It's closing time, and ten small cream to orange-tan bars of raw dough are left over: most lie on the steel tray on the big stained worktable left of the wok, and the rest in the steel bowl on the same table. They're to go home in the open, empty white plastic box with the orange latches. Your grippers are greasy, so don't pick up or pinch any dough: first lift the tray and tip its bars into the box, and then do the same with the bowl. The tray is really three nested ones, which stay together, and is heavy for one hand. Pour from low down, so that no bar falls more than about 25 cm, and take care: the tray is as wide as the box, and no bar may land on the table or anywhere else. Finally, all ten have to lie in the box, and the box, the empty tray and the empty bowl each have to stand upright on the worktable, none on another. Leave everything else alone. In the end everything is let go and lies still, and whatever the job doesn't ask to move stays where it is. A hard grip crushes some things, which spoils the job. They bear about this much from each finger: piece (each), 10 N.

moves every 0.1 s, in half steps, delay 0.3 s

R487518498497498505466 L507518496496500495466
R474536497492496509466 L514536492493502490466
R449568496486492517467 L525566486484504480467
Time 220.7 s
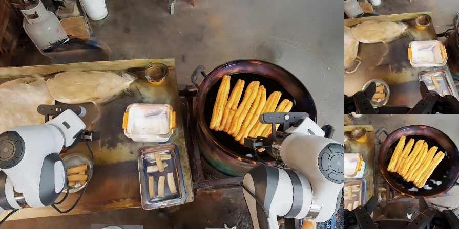C563 R581679322501588547600498502089e562637173 L430681327502588547600500497089e441635177

R427590494482490524481 L538588480479504471483
R407612494479486533500 L550612477472508462500
R394626496476484538500 L555626473469510457500
R389634497473484541500 L558634470464512454500
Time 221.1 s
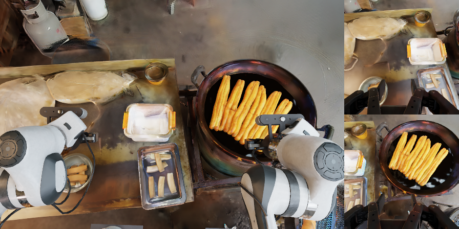C563 R577687321496591542600502504056e564635174 L432688325506591542600494498055e440634179

R385636498473482541500 L556634471463512453500
R385638498470482540500 L555634473462510455500
R387638500470482540500 L551634475462510457500
R389638499471482538500 L550634479463510459500
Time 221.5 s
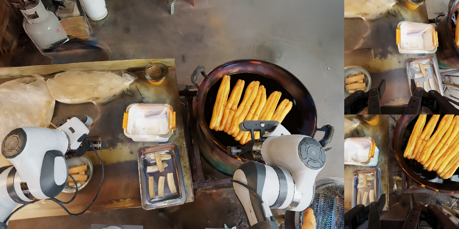C563 R564704319480593531598518509056e571630179 L438705321524593528597475498055e434629184

R394640500471484536500 L549636481463510461500
R398642499472484533500 L551640483465508465500
R402646500473486529500 L549642483464508469500
R418636503476486524500 L545630489468508476500
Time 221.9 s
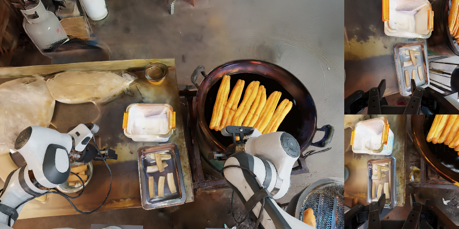C563 R544726317457589513590541513056e581618201 L447727315549587506587451501055e426618204

R432624510480488516500 L538620493472508483500
R449604517484490511500 L527602500480508489500
R461588522490492507500 L523588501483508492500
R468568518493494506500 L518566503488506493500
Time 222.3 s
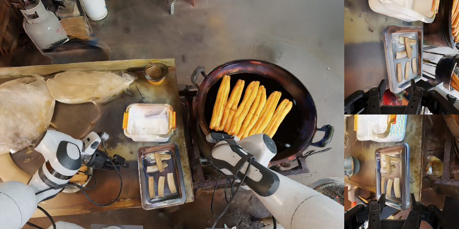C563 R529746313442582498581557512056e580611229 L456746310563577491577437509055e425611231

R471552515494496508500 L517550501491506492500
R481528514498498507500 L510528505496504493500
R487512512500498508500 L506512507498502494500
R491498513502500508500 L507498508
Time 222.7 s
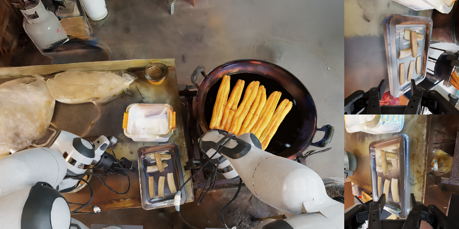C563 R525758314441580492580559512056e569610248 L460758309565574483576436512055e435610253

R491492511502500508500 L509492510503500495500
R490490509502500508500 L511490507504500493500
R490490507502500508500 L512490505504500493500
R492494507 L509492503503500495500
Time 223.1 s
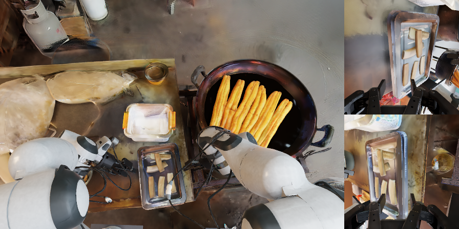C563 R524761315441580490579560512056e565611254 L459761309564574481577437512055e439612260

R495496504 L505494503
L503496503
L502496501
hold
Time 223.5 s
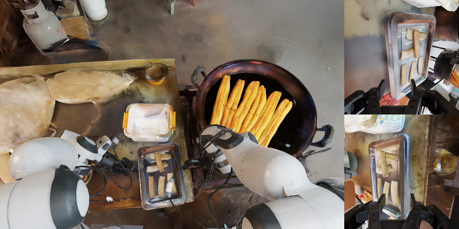C563 R523760316438578491577562512056e565611254 L461760310566573481575435512055e439612260

hold
hold
hold
R499514502 L502510501
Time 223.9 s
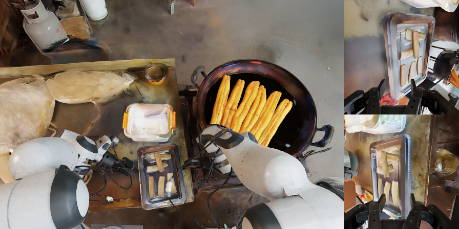C563 R523760316438578491577562512056e565611254 L461760310566573482575435512055e439612260

R495526506 L505522503
R488544508 L509538503
R484558509 L512558499
R477568507498496494500 L517572493
R471574502498494494500 L520580490495504506500
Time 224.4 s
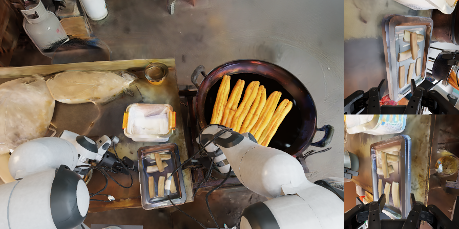C563 R522761316437577492576563512056e562612256 L462760312568572484573433511055e441612262

R468568499496494495500 L521576487493504506500
R468562497497496497500 L523572487493504506500
R472552496 L521562487495504506500
R476542497 L519554488495504504500
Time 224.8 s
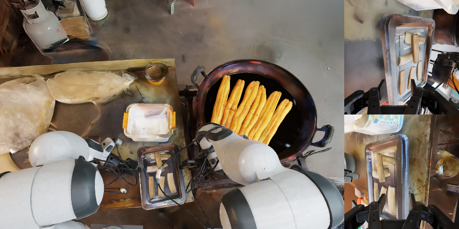C563 R518769317438578492577563513056e554615263 L466767311568571486573433512055e446615269

R480532495 L513544488497504503500
R484524494 L509538489497504503500
R488514495 L505530490
R492508494 L502524491
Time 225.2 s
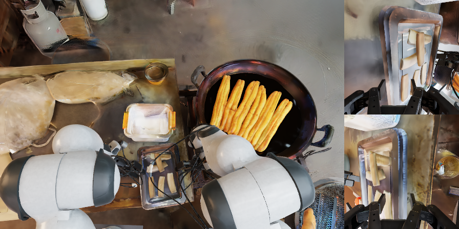C563 R515776317439578491577562513056e547619269 L470773310568572484573433512055e452618275

R494504493 L500520492
R496502493 L500518492
R496502493 L500518492
R498502492 L499518490
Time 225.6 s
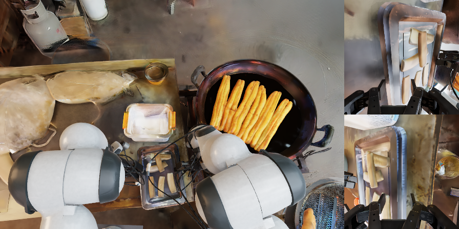C563 R514778317439579491577562513056e545620271 L470775310568572484574433511055e453619277

R498502494 L498516492
R503502497 L496514495
R504502499 L496508499
R506500500 L496502501
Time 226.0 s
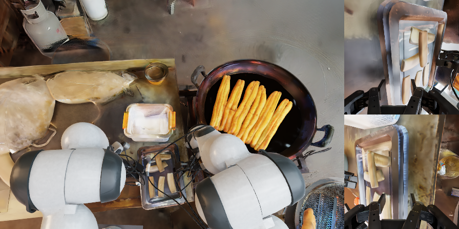C563 R513778317439578490577562513056e545620271 L471776309567572483574434511055e454620278

R504500501 L497498503
L497496503
L498494501
L500494500
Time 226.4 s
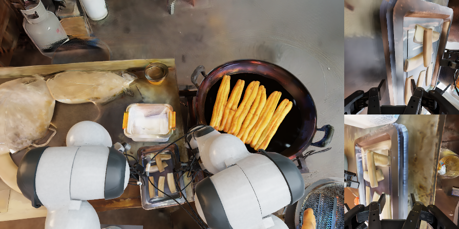C563 R513778317439578490577562513056e545620271 L471778309566573482575435511055e455621279

L502494499
L504494499
L504494499
L504494499
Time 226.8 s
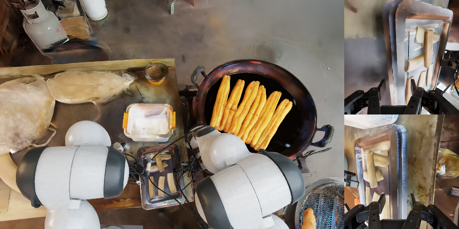C563 R513778317439578490577562513056e545621271 L470778309567573482575434512055e455621279

L502494499
L502494499
R502498499499500498460 L502496499500498500460
R501498498500500500460 L501496498500498500460
R499498498500500500460 L501498498500498500460
R499498498500500500460 L499498496498498501462
R499498498500500500475 L499500496498498501477
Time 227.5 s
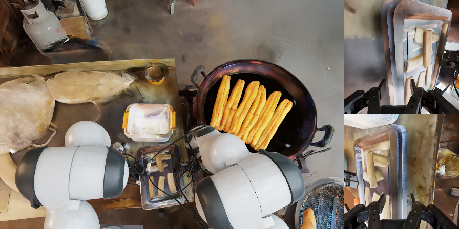C563 R513778317439579491577562513048e545620271 L470777310567572483574434511046e455621279

R499498498500500500485 L499500496498498501485
R502498499499500498491 L499500498498500501491
R502498499499500498491 L499500498498500501491
R502498499499500498491 L499500498498500501491
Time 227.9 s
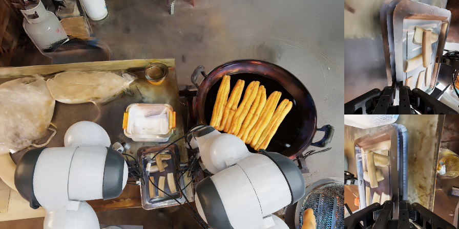C563 R513778316439578490577562513010e545620271 L470777309567572483574434511009e455621279

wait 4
R503486497 L499486496
R503474495 L500474494
R505452482 L501452481
R506430469 L502432470
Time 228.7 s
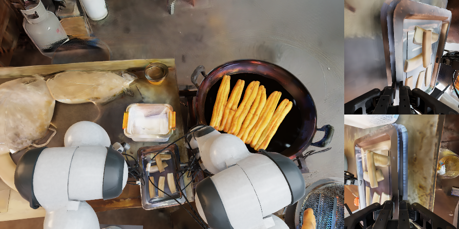C563 R513778316439579491577562513010e545620271 L470777309567572483574434512010e454620278

R506408457 L504410457
R509392445 L507394446508498498491
R511376451504502505491 L507378452510498497491
R511364461504504505491 L510368464510498497491
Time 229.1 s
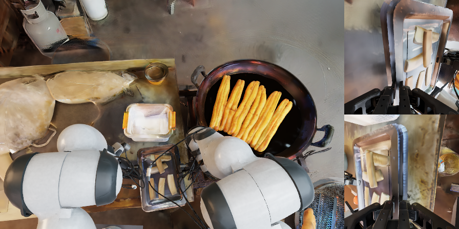C563 R513773313441580489579560513010e551616264 L471772305566572479575436514010e448616270

R504352486506506507491 L502356491511498495490
R496344507506508507491 L494346516513496494490
R476358540505512509491 L474362554512500492490
R459376560504514507491 L455380580508506493490
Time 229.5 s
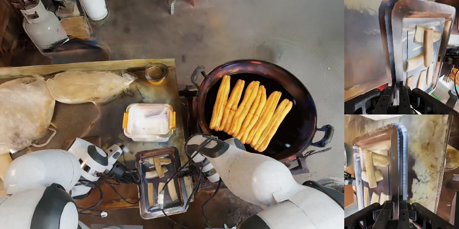C563 R514758306442580487579559514010e566610247 L471756298564573477577437514010e433610246

R449418569498516507491 L446420591501512496490
R448452570493514504491 L442456592494516500490
R449476569490512503491 L444482587490516501491
R458494556490510501491 L453500572490516501491
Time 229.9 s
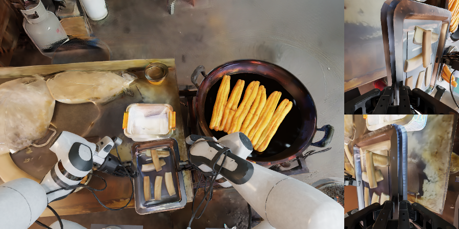C563 R510740311439579494579561512010e578609233 L467738306567573483574434509010e424611228

R461502553484508501491 L457508567486516502491
R467502549480508502491 L462510563484514501491
R469500549478508502491 L466506560481512499491
R472500546480508502491 L468504560483512499491
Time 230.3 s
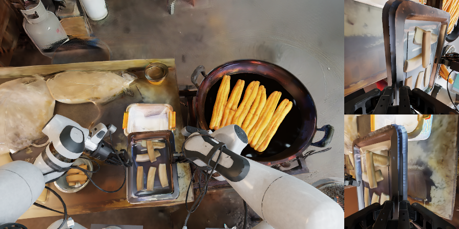C563 R504737317439579496579561507010e576609235 L462735313566572477575434509010e427610237

R478498540484506503491 L475504549489510499491
R482492537480504502491 L478498544483508499491
R483484534471504502491 L479490542479508498491
R486478531470504503491 L484482538476506497491
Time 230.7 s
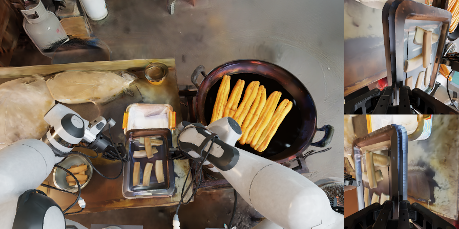C563 R502737321440579492580560500010e572609240 L459735318565570470575435511010e432610248

R493474531471502502491 L490478536476506497491
R498480530478502502491 L495484533482504497491
R501486525484502503491 L497490526489504497491
R502488520488500501491 L499492519493502496491
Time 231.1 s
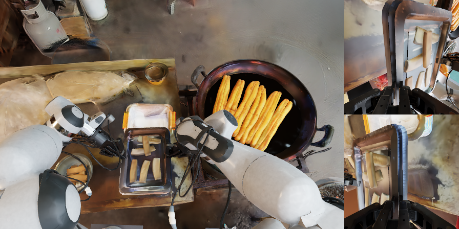C563 R499736323440578484580560492010e568609244 L456734321564567462576437516010e437611258

R503490516490500503491 L501494516495502497491
R503488516492500502491 L500492515
R503488516492500502491 L500492515
R503490516492500502491 L500494515
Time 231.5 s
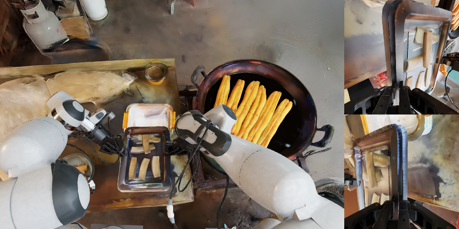C563 R499735324439577482579560490010e567609247 L456734322564565459576437518010e439612263

R503496512 L499498511
R502502506 L500502506
R502504499 L498504501
R501504496 L497502497
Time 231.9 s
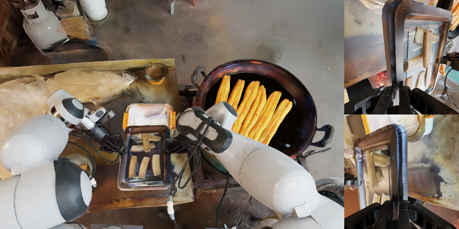C563 R499733326438576480579561488010e566609248 L456732324565564459575437519010e440613264

R501502496 L499500496
R501500496 L497498497
R501500496 L497498497
R501500496 L497498497
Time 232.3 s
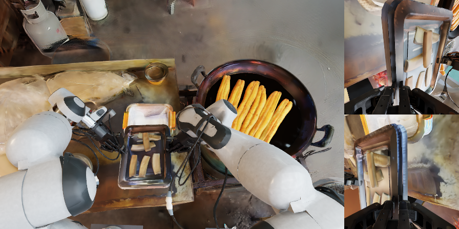C563 R499734326438576479579560487010e565610249 L456733324564564457575437519010e441614266

R501500496 L497498497
R501500496 L497498497
R501500496 L497498497
R501492498494500500491 L498490499494500500491
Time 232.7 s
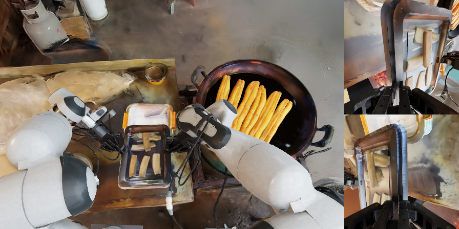C563 R499734326438576479579560487010e565610249 L456733324564564457575437519010e441614266

R499482498487500500491 L498482501485500500491
R501472502477500499491 L497470505475500499491
R501464510468500499491 L498462513467500501491
R499462519464500498491 L498460521461500503491
R499466525462500499491 L496464528459500504491
R497472532462500497491 L497470532457500502491
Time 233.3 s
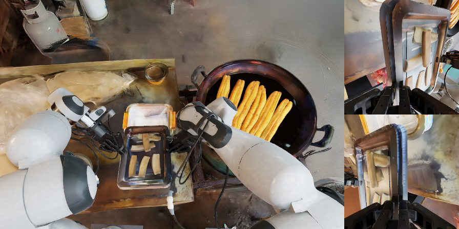C563 R499731325439575474579559484010e565610250 L456730323566560454574436522010e442614268

R498476536460498497491 L498476536455500503491
R502476541455498497491 L500476542451500502491
R501474546451498496491 L501474546448500501491
R501474554446498495491 L501474554442500500491
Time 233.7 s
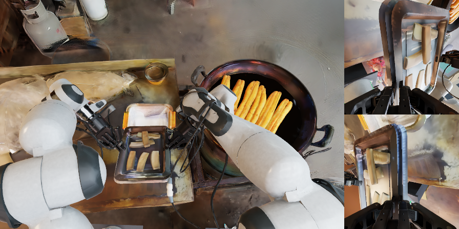C563 R498723326438567460578555472010e561612256 L456722325565550443574441534010e445619277

R499476559444498496491 L497474561440500501491
R495480566441500499491 L495478566438500502491
R491484569441500499491 L492482571436502502491
R490490572441500499491 L492488573436502502491
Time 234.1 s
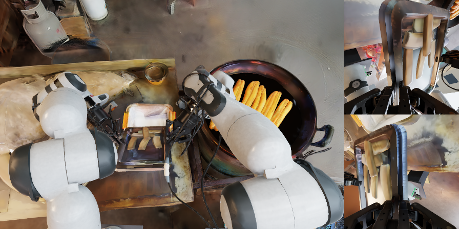C563 R499717331440557444580545460010e555617268 L456716330566534433573450547010e447628290

R490492574441498499491 L490492574437502500491
R489496570446498501491 L491496569443502498491
R490498564451498502491 L490498564448502499491
R489500555457498502491 L489500555453502497491
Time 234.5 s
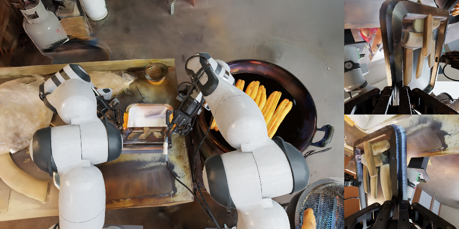C563 R500713338440543433580533449010e550627283 L457712337566517427573464558010e446640302

R489498549461498503491 L491500548458502498491
R490498545464498504491 L490498545462502497491
R490496543466498504491 L492498542462502497491
R490494543466498504491 L492496542463502494491
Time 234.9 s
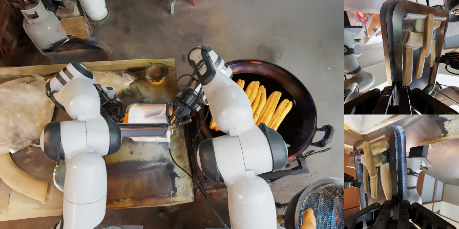C563 R499713347440526425580518442010e550642298 L456711346566499425573480565010e441656312

R492492542466498506491 L492496542463502494491
R490494543466498506491 L491496540462504492491
R491496540467498508491 L490498538464504492491
R490498530473496508491 L491500528472504491491
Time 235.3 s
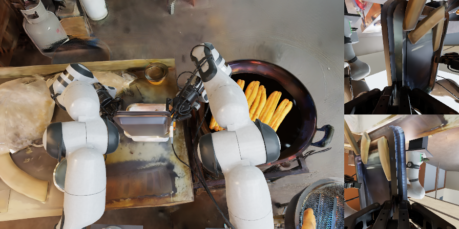C563 R499712352439515422579509440010e552652305 L456711352567488427573490568009e436666315

R489498526477496507491 L490502524475504493491
R490496524479496508491 L491498519477502492491
R490492524479498508491 L491494519477502492491
R491492519481498508491 L492494517479502492491
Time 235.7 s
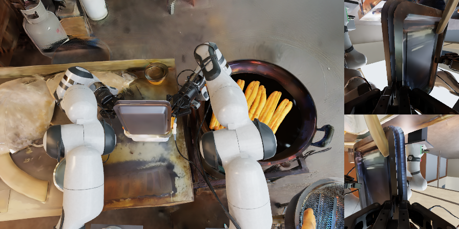C563 R499712356439507421579501439010e555661310 L456711356567480429573498569009e432674317

R491494519481498508491 L492496517479502492491
R491494519480498510491 L493498519478504490491
R492494515484498509491 L492498515481504491491
R493496511486498510491 L492500509485504490491
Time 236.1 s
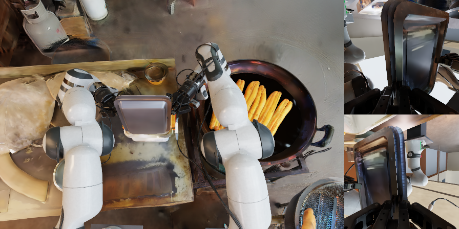C563 R499712359439501421579496439010e557669313 L456710359567475430572503569009e429679317

R492496507491498511491 L493500504489502491491
R490492503493498511491 L492496500491502490491
R492490502493500511491 L492492500491502490491
R492488502493500511491 L492492500491502490491
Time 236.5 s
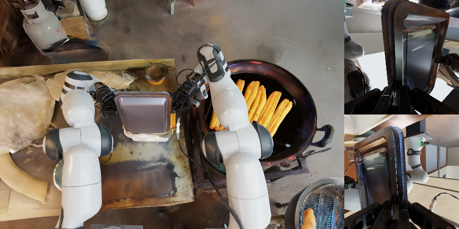C563 R499713361439498420579493440010e558673314 L456711361567472431573506568009e427682317

R494492502495500510491 L494496502491502490491
R496496501496500507491 L496502501494500493491
R498498501498500507491 L498506501
R499496498 L500504500
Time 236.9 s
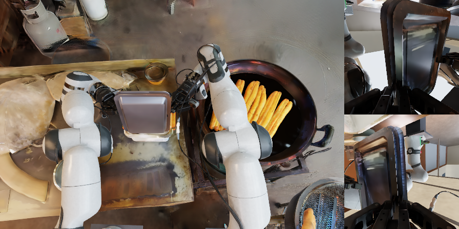C563 R498712361440496420580493440010e558675314 L455710361566469432573507568010e427683317

R501492498
R501492498
R501492498
R501492498
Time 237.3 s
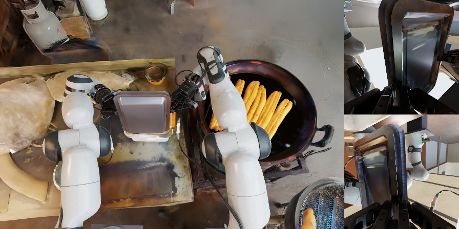C563 R498713362440493421580495440010e558678315 L455710361565465432574506567010e426685317

R501494498
R501494498
R501494498
R501494489506500500491 L502500493507500502491
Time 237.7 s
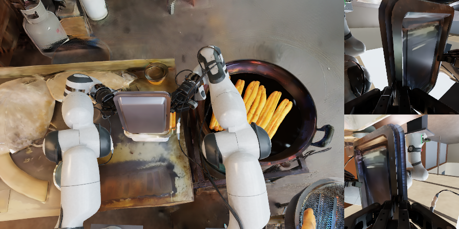C563 R498712362440493421580495440010e558677315 L455710361565466432574505567010e426685317

R501496481513500500491 L502502485513500502491
R502498466523500501491 L503502468524500503491
R504504451533500499491 L505506453532500503491
R507508433545500497491 L509504437541498505491
R509506424551502495491 L512500428547496505490
R512500415555502496491 L516494420551496504490
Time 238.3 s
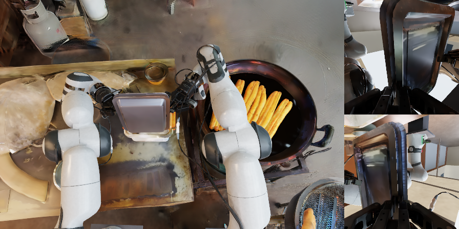C563 R497711360441497420580501440010e557671313 L454710358564471429574499567010e428680317

R517496408558504498491 L518488413553496503490
R519498403558504498491 L521490408555494503490
R523504400560504499491 L524494403557494502490
R524512397560502499491 L524502399557494502490
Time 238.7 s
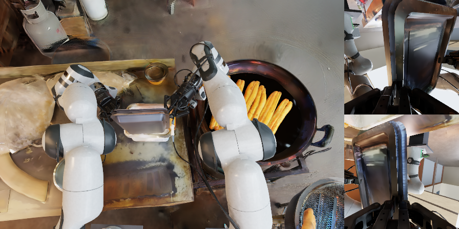C563 R497711353441514420581514443010e553655306 L454711351564487424575486565010e434668315

R524518397560502499491 L526508396559496501490
R526526398560500499491 L527516394559496501490
R527532400563500500491 L529522393561498501490
R528538404563498500491 L530528395561500501490
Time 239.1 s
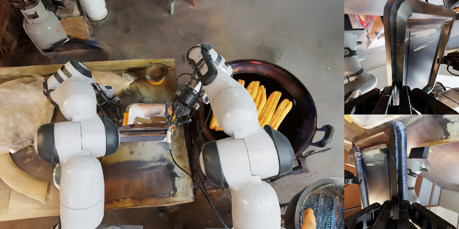C563 R499710341440537429580531449010e552631288 L456709339566511425574469560010e442644304

R529542408565498500491 L530534397563500500490
R531548414565498500491 L531540401563500500490
R530552418565498502491 L532544405563500500490
R532556424565498502491 L532550411563500500490
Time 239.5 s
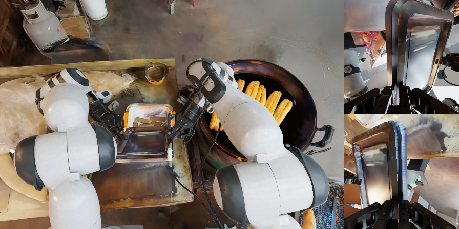C563 R502713330440552439580542457010e556618271 L459712329566529431573457553010e445628290

R531560428567496501491 L531554416565502502490
R531566437567496501491 L531560422565502502490
R533570442569496501491 L531566428567502501490
R526550461554496499491 L525546449550502500490
